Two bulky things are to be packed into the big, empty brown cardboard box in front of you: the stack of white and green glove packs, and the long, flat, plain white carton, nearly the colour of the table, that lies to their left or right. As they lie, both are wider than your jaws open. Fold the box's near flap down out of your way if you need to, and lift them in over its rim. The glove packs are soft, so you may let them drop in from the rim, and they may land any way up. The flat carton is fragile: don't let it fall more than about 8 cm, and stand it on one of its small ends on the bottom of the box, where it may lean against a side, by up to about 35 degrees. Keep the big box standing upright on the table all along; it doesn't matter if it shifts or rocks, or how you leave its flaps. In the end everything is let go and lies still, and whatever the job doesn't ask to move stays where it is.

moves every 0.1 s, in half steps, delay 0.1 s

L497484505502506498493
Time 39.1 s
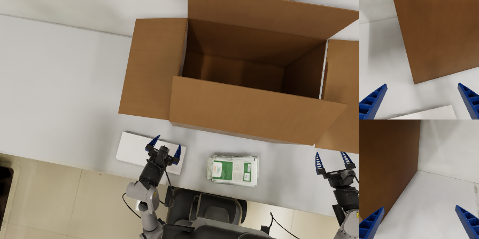C585 R674801238484528595598496518102e650775115 L488804250536556575590499457102e470796143

L495468507503512495493
L485430518509526494474e401456532
L481398527512538489477e374434551
L470384531514544489464
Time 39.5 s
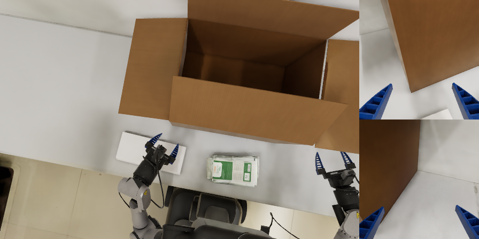C585 R674801238484528595598496518102e650775115 L487793252550550570582496443081e459790148

L474374532515546486474
L475368536517546484462e422412599
L475366536517548484473e433396603
L478374540511544487469
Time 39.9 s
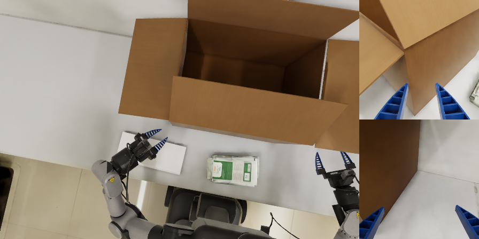C585 R674801238484528595598496518102e650775115 L483767258577536552556497418033e441773167

L487372544511540487480
L505378558508526490483
L511392569501512496493
L541402567502506500500
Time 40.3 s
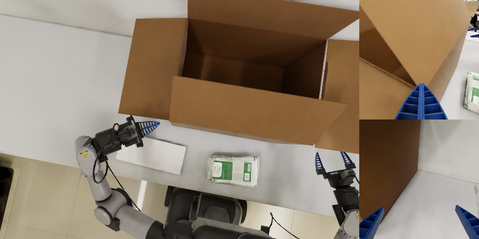C585 R674801238484528595598496518102e650775115 L481741268591526533535499406000e435750187

L561414564
L585450516e502466508
L598478470e475492462
L549522415
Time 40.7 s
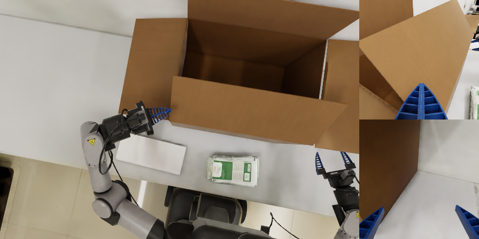C585 R674801238484528595598496518102e650775115 L496726276591525533534500406000e436738194

L494530380
L472550381
L473568387
L477590405
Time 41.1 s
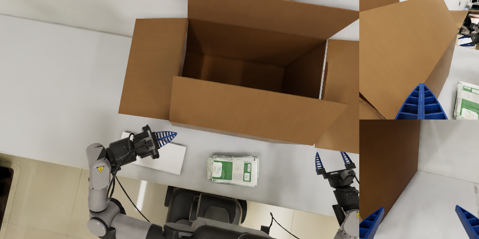C585 R674801238484528595598496518102e650775115 L497733253591526532533500406000e430747175

L482602420e510566395
L487618443e515552409
L492628463
L497624486
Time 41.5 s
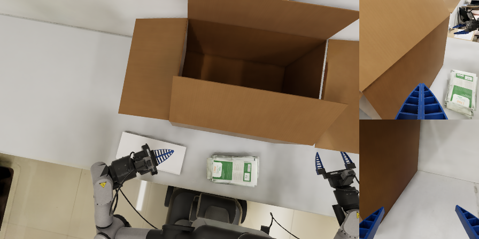C585 R674801238484528595598496518102e650775115 L494755239591526533533502406000e432761157

L502614502
L504596518e508516500
L508582527e503506514
L505558521
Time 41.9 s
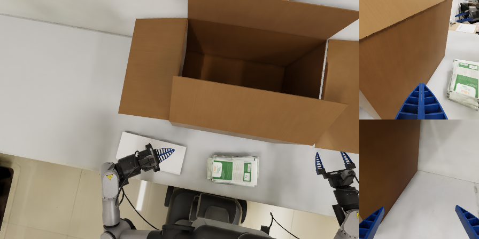C585 R674801238484528595598496518102e650775115 L494777240591526533534501406000e436769153

L505536513
L502516508
L500506502
hold
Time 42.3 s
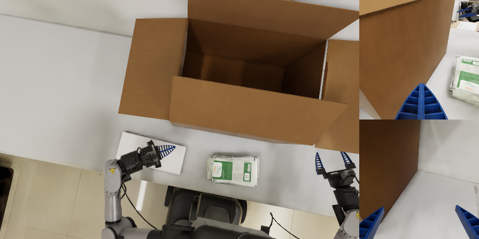C585 R674801238484528595598496518102e650775115 L495783243591526532534500406000e437770155

hold
R492510492502494498500 L497510488502502502514
R482522482505488493500 L493520477504502501506
R467546460509478486485 L482544449505502505500
R451564445514468480485 L475560426508504507500e505494431
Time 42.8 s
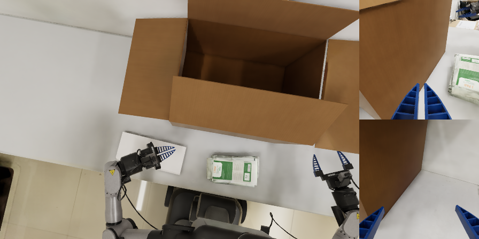C585 R670804234477527594596489526099e648777115 L494787239591526532532503405005e438771152

R445580436516462480480 L477576413510506508507e510490424
R442582433516460478487 L482588408510506510507
R442582433515460476481 L510602424513506513514
R438582432517458476486 L536606443516508515511
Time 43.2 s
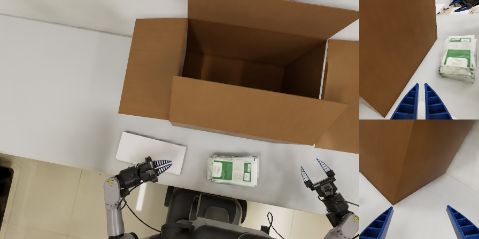C585 R658821220454522586580468551074e643783118 L490803223590530531527516405011e441772139

R429580440516458478483 L564602463520512514516e526522478
R423578449513458477489e518496537 L575600479522512516511e526524490
R407564476515456476491e513498532 L582600480520512516516
R393556491513454475500 L582596484522512516512
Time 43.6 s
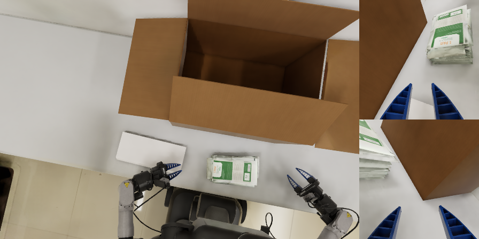C585 R642836209434523571552446566053e644784125 L502825216588537529516534407030e448778134

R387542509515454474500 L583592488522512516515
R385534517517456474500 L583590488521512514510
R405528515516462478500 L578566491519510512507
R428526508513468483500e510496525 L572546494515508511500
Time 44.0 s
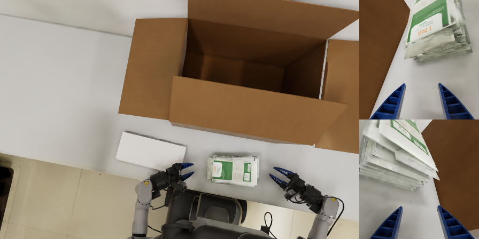C585 R620846209420532550517432571050e643786131 L519844213586543528503550413048e458786134

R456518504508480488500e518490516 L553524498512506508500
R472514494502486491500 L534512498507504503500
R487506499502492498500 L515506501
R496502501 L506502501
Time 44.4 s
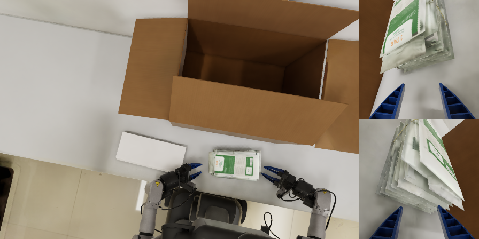C585 R612849210416536541503428569050e644785133 L528849213585545528498556417049e463789134

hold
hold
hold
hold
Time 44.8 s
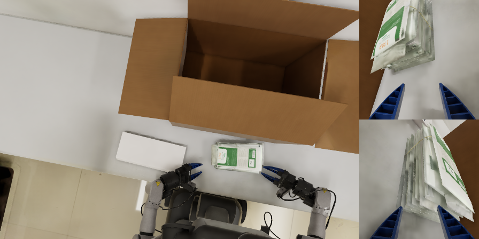C585 R612850210416536540502427569050e644785134 L528850213585545528498556417049e463789134

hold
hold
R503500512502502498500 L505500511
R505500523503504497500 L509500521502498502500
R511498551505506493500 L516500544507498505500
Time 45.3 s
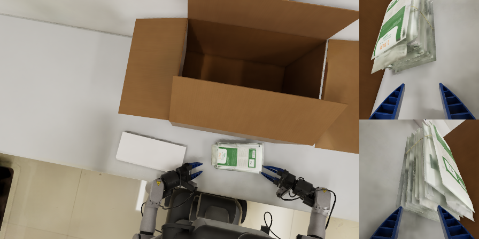C585 R612850211416536541502427568050e644785135 L529850214585545529498556417049e463790135

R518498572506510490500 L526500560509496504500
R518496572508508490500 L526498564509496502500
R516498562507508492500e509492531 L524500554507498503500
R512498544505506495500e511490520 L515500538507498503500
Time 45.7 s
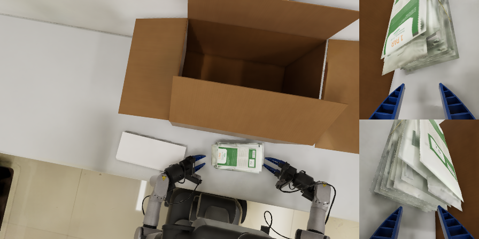C585 R615850224421539547502424565050e644785140 L533850226582546533498561421049e466793141

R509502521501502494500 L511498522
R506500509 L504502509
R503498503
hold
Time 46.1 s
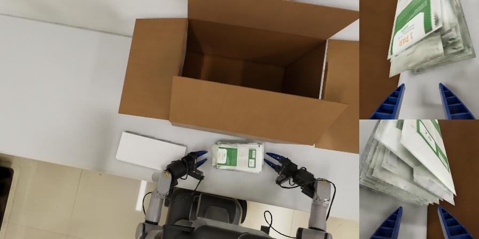C585 R616849229423540549501423564050e645784143 L535850230582545535499563422049e467795144

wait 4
R504484501497502503500
R509468502493504508500
R521430502489508513492
R529398502484512518492
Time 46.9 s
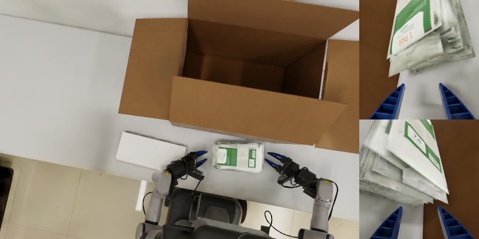C585 R617844229423539549506426567049e648782141 L535850230582546535498563422049e467795145

R536378504484514518490
R535376502480514519493
R535372502480514521490
R536372504480516521492
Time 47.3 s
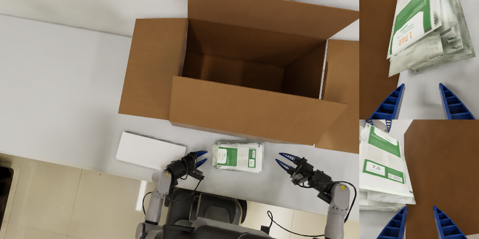C585 R624819230422535552525440576036e656773134 L535850230582546535498563422049e467795145

R536374504480516521490
R535372502480514521493
R537372502478514521490
R538372504478516519492
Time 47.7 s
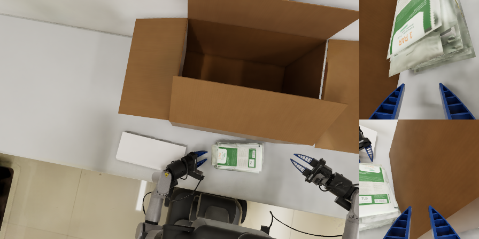C585 R631792231423530556543460581023e664761130 L535850230582546535499563422049e467795145

R536372504478516519489
R536372504480514521493
R536374506480514519493
R538374512480516519500
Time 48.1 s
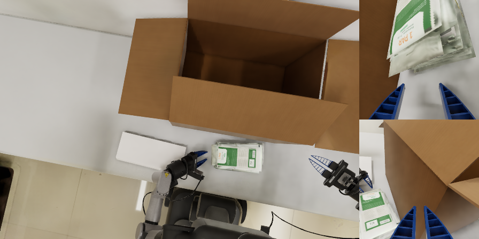C585 R638765232424527560557483580010e670746130 L535850230582546535499563422049e467795145

R535390546483512516493
R535406576488510511500
R528432607495506505500
R518454625
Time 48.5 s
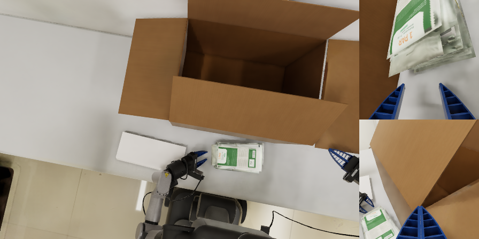C585 R645745243427527563565500576000e671734141 L535850230582546535499563422049e467795145

R499466635
R484460641e437476676
R432464599
R390472557
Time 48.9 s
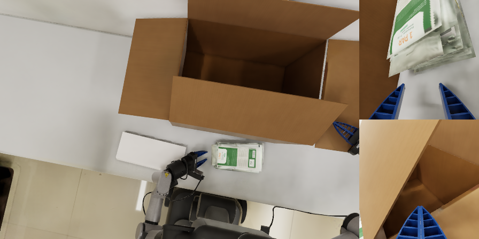C585 R644739269428527564566500575000e666732167 L535850230582546535499563422049e467795145

R411468469
R446446405
R471448377
R474470375
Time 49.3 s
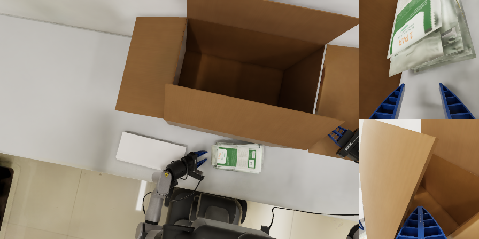C585 R630729262427525564566500575000e669729157 L535850230582546535499563422049e467795145

R485498421
R489516441
R489516443
R481524414e500548424
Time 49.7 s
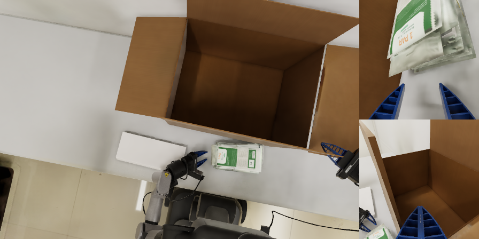C585 R626727245427525563565499576000e672723137 L535850230582546535499563422049e467795145

R488518435e498552445
R487536425
R485560405
R483590403
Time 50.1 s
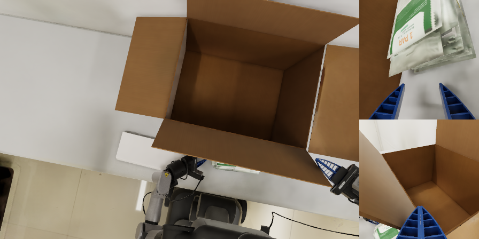C585 R623734230427526563565499576000e670734124 L535850230582546535499563422049e467795145

R487604421
R492616446
R495620466
R498614490
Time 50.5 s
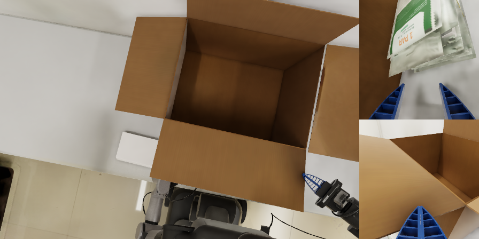C585 R621756216427526563565498576000e663750109 L535850230582546535499563422049e467795145

R499604506
R504590520
R504582526
R503556522
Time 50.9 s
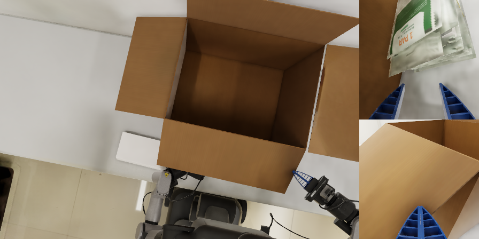C585 R621777217427526563565499576000e659759109 L535850230582546535499563422049e467795145

R503534514
R504516507
R505514503
R506514501
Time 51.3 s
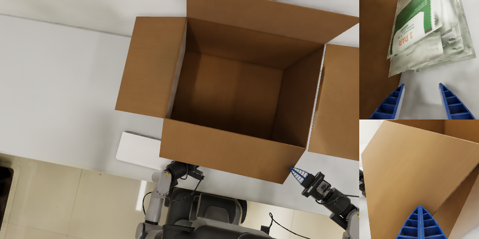C585 R621782220426525563564499576000e658762112 L535850230582546535499563422049e467795145

R506514501
R506514501
R506514501
R506514501
R506514501
R509520484501500496514
R513526468505498493506
R530544432511494485506
R541556407518490480500
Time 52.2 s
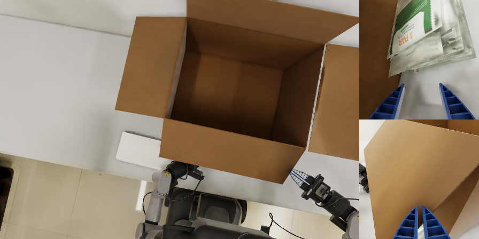C585 R622785214425526561562493578006e657763110 L535850230582546535499563422049e467795145

R559578450520488477516
R574598502523486474514
R574598545524486478520e531522595
R568596567520488481513e535514619
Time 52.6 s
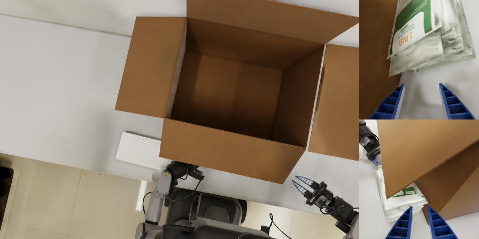C585 R634803207424530558549468581024e654768113 L535850230582546535499563422049e467795145

R561600570518486480518
R553602574520484479513
R495596569524484478511
R442594562527482474505
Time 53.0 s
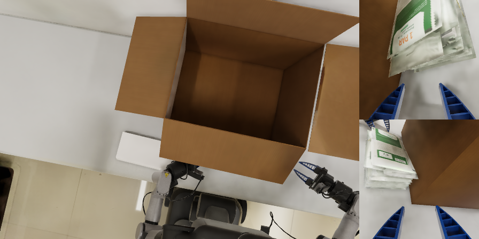C585 R645824220423535554532448579046e657772137 L535850230582546535499563422049e467795145

R402588540525482476500e466536520
R391578526524484478500e465536491
R402578501518482482500
R421570497517486484500
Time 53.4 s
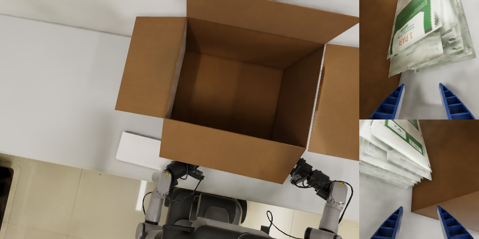C585 R628842229424540551510429570049e651779144 L535850230582546535499563422049e467795145

R453550500510492490500
R467530497505494497500
R488512501
R494504501
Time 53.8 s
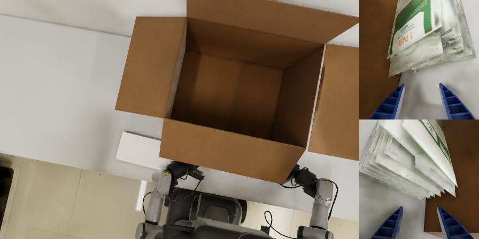C585 R619851228423541549501424565049e646783145 L535850230582546535499563422049e467795145

hold
hold
hold
R486496501 L504500499
R476492503502500500500 L510500500
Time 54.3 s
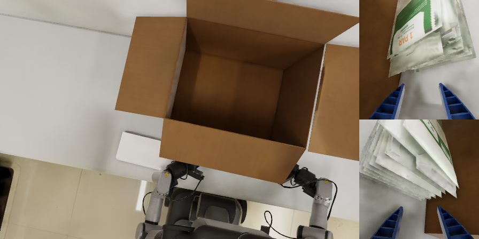C585 R618851229423541549501424565049e646784145 L535850230582546535499563422049e467795145

R467492499 L518498500
R465494498 L525498501
R465498498 L531498499
R467500497 L533498499
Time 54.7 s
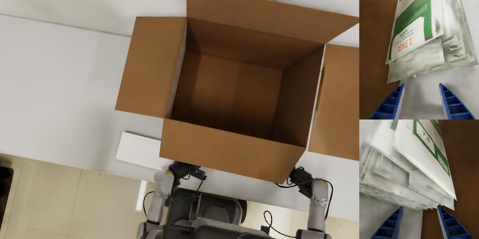C585 R613850230424541550501423564049e645785141 L539850230582546535499562422049e468795145

R470500496 L529498500
R468500495 L528496498e497500505
R466478483 L524472489e483492498
R464454475501496506500 L520448479
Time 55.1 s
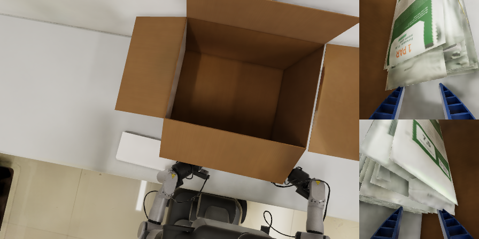C585 R611849230426542552501424564049e644785137 L541850231580547537499562422049e469795144

R451458429503500505500 L504454446501510496500
R438476389501504504500 L489472414499516494500
R429482364498500509500 L479474398496520491500
R430470368501496512500 L478462400497522488500
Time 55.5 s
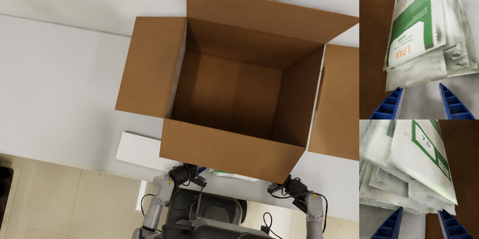C585 R606844217429542556505423563049e643782119 L537844220582547532494563422049e462790138

R430458370502492518500 L479452404497524484500
R433448374501488524500 L479444406496526480500
R435446383501486524500 L482444412495526479500
R439450393502486520500 L486446417496524480500
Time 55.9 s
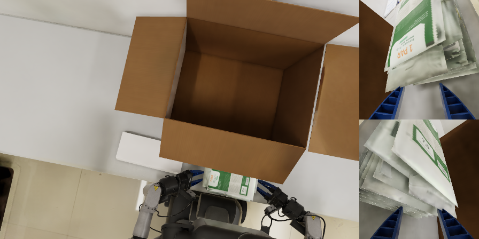C585 R597837192423534554510423563049e638775099 L529837202590540517487563423049e455783131

R450460421502488516500 L495460440497518484500
R460470448501492514500 L503472458497512488500
R468478474502494510500 L509480475498506492500
R473484488501494506500 L513484485499504494500
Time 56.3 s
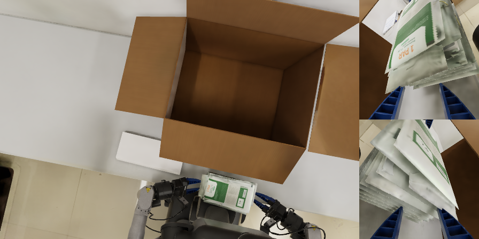C585 R593832180419529552513423563049e635770091 L525832193593535508484562424049e452779129

R476486493501494506500 L516484490499504494500
R478486493501494506500 L516486490499504494500
R478486493501494506500 L516486490501504494500
R478486493501494506500 L516486490501504494500
